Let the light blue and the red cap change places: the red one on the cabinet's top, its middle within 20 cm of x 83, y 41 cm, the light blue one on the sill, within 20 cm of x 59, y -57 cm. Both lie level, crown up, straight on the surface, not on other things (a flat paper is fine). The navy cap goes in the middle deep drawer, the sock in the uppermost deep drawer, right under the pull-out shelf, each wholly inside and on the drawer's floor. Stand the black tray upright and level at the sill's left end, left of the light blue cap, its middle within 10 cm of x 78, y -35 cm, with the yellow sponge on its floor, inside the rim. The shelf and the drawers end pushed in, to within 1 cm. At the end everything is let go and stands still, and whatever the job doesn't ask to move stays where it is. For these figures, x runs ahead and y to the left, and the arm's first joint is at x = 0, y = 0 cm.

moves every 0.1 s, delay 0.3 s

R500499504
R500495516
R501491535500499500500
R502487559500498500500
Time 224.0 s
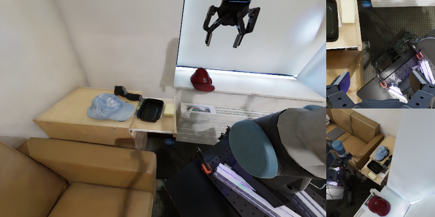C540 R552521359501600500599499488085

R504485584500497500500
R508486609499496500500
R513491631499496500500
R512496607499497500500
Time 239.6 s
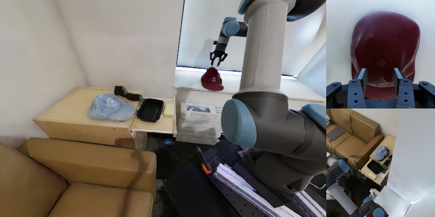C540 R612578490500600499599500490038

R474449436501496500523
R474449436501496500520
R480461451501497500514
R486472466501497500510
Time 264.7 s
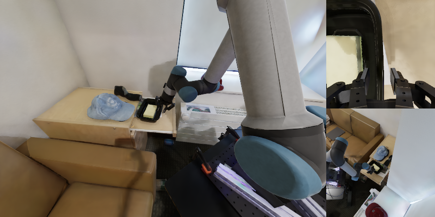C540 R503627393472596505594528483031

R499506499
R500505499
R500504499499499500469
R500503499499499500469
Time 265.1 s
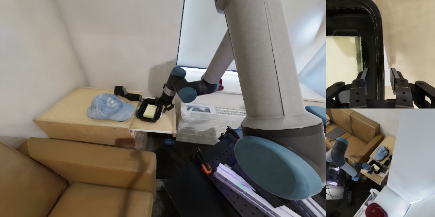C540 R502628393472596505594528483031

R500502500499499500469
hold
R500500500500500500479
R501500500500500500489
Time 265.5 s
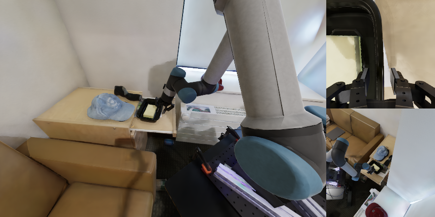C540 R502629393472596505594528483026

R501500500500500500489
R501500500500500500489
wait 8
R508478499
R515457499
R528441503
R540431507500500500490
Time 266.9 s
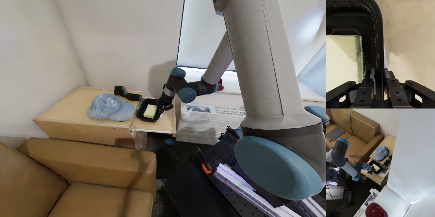C540 R502629393472596505595528484011

R552431514500499501491
R561434519500499501491
R550451515501499501491
R553454517
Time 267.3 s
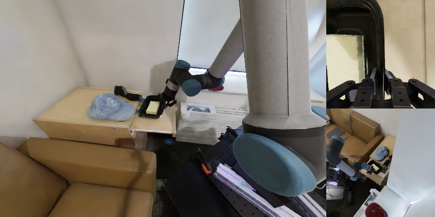C540 R506620394472596504595528484009

R556455519501499501491
R562451521
R568448524501498501491
R553458518
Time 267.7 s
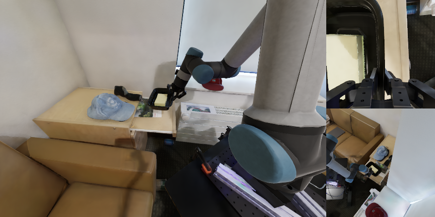C540 R521605399472596504595529485009

R555457519
R557455520501498501491
R563451523
R568447525501498501491
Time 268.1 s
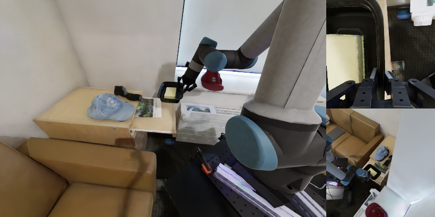C540 R535595404471596503595529486009

R553457520
R555456520
R557455521501498501491
R545463517
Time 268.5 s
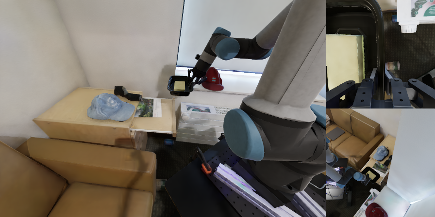C540 R549584409470595503595530488009

R533472512
R519482507
R510489503
R505493502
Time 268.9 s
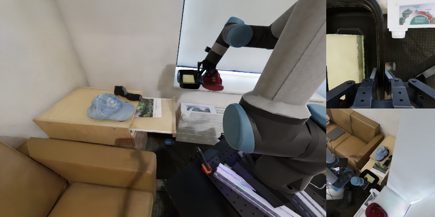C540 R562575414470595502595531489009

R502495501
R500497500
hold
hold
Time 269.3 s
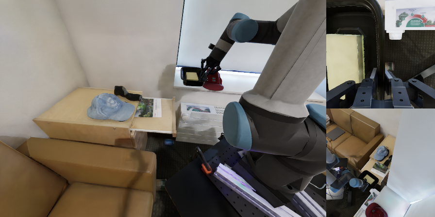C540 R566572415469595502595531490009

R498502499
R498502499
R498502499
R499502499
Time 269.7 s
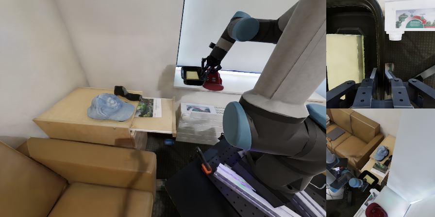C540 R566571416469595503595531490009

R499502500
hold
hold
hold
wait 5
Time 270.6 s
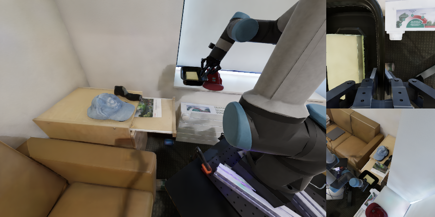C540 R565571415469595503595531490009

hold
R502499505
R504499518
R507500537
R510502560
R513506583
R514512603
R515520618500500499491
R515530628
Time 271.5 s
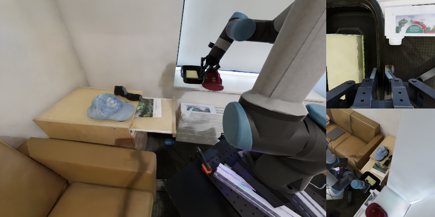C540 R567572423469595503595531490009

R512526599
R511534600
R509542598499500499491
R508551602
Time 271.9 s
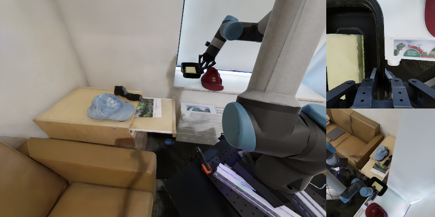C540 R570575450470595503595531490009

R507558600
R505561592499500498491
R504560578
R502553561
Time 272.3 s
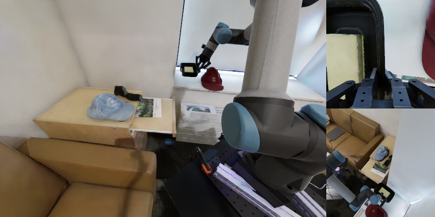C540 R572584475470595503595530490009

R501541543
R500527526
R500516514
R500509507
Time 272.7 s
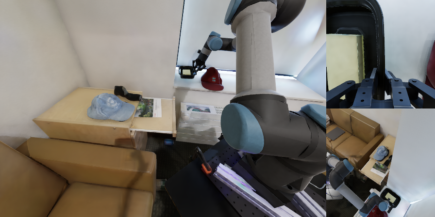C540 R573598495472596503595529490009

R499505503
R499503501
R499502500
hold
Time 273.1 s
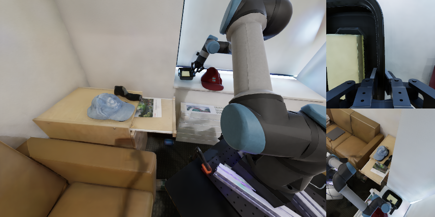C540 R573603500472596503595528490009

hold
hold
R500505499
R500511499
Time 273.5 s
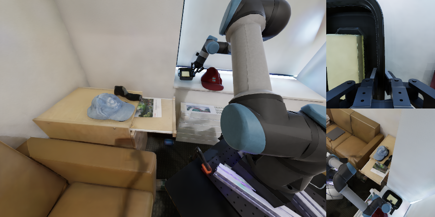C540 R573604500472596502595528490009

R500517499
R500519500
R500515500
R500511500
R500506499500500500522
R500504499500500500522
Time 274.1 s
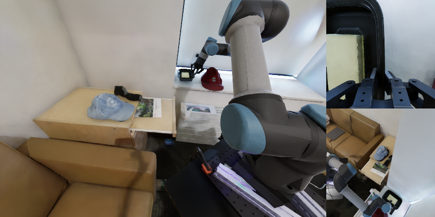C540 R573607500472596502595528490009

R500502499500500500522
R500502499500500500522
R501501499500500500516
R501499500
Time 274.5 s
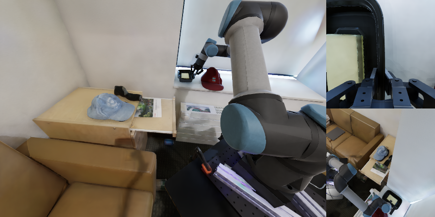C540 R573609500472596503595528490011

hold
R501498501
R501498501
R500498501
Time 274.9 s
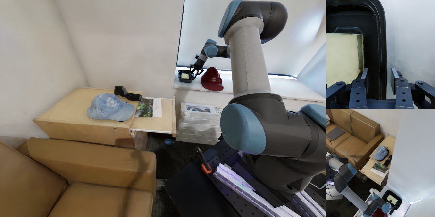C540 R573609500472596502595528490030

R500498501
R500498501
hold
R506477497
R512456493
R509442476503493498495
R504435459505487495495
R497435444507481493490
R492438433509477492490
R492453446507481493488
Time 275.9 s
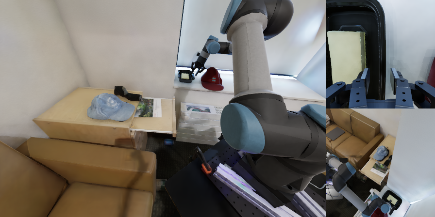C540 R575602498472596502596528491030

R490455443508480493490
R488455440508480493493
R486451434509478492490
R485447429509476491493
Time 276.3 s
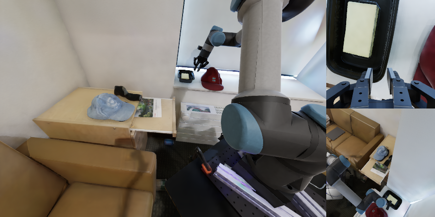C540 R574588484477597504597522509021

R488458444507481493490
R488457442507481493490
R487456440508480492493
R486452434509478492490
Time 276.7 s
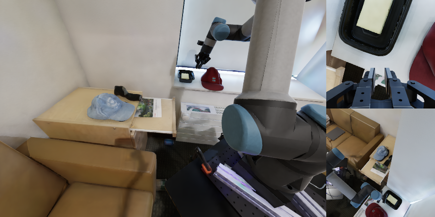C540 R572577470482598507595515527014

R485448428509476491493
R488459444507481493495
R491471460505487495495
R494483477503492497500
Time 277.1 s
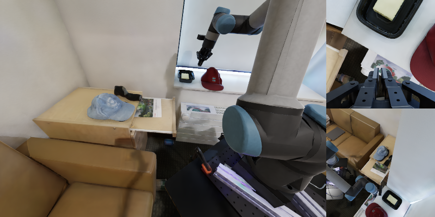C540 R569568458486599510591508541005

R497491488502496499500
R498495494
R498497497
R499499498
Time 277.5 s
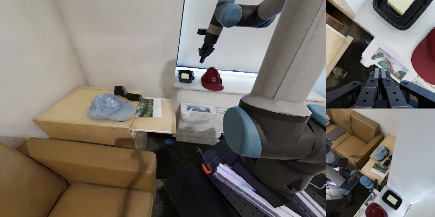C540 R567558445490599513584501554001

hold
hold
hold
hold
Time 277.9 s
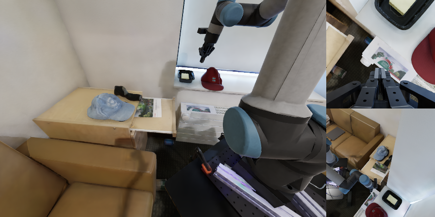C540 R567558443490599514583500556001

hold
R499505501500499500499
R496518499500496500499
R491538497500492501499
R485563491500487503499
R478587484500481504499
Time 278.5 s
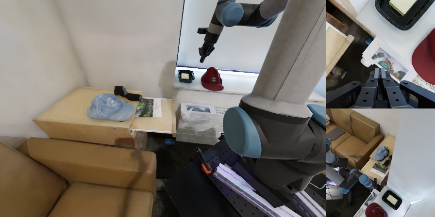C540 R566558443490598514583500556001

R472607473500476505499
R467621461501472507499
R473597465500478505499
R470600453501475506499
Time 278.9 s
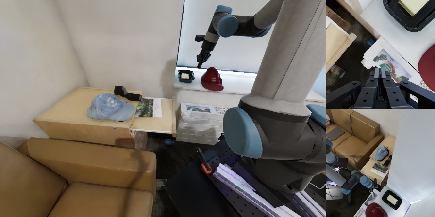C540 R563570442487598514577501564001

R468602440502473507499
R464607424503470508499
R471584436502476507499
R469580425503474507499
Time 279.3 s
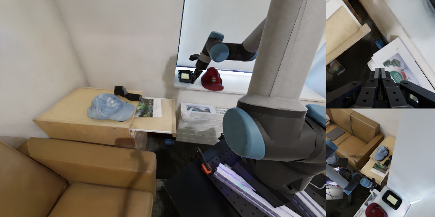C540 R556595433479597511562504578001

R469573417504474507499
R467569407505472508499
R467561402506471509499
R469550403506473509499
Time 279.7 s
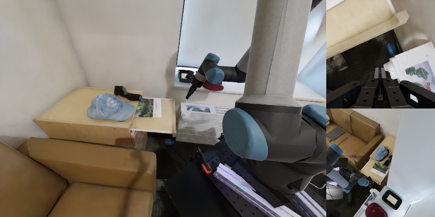C540 R549617417471595508543505590001

R473537412505476508499
R479526426504480506499
R485517445503486505499
R490510464502491503499
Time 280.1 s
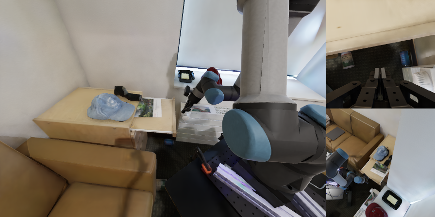C540 R542631398464593506523503597001

R494506478501495502499
R497504488
R499503493
R500503496
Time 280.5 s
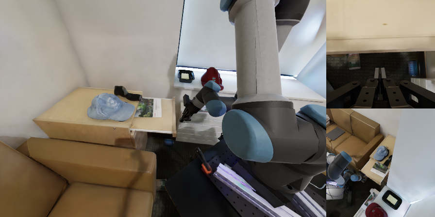C540 R537637381458591503507500600001

R500502497
R500502498
R500502499
hold
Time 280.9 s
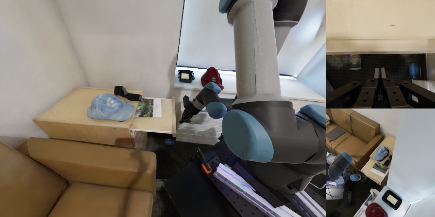C540 R537637379458591503506500600001

hold
hold
hold
hold
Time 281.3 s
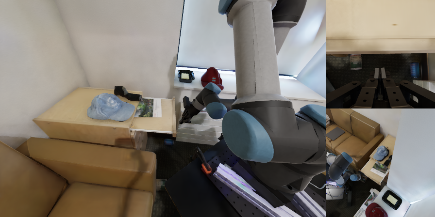C540 R537638378458591502506500600001

R495501502
R489503503
R484504504
R480506504
R483505503
R481504503
R480503502
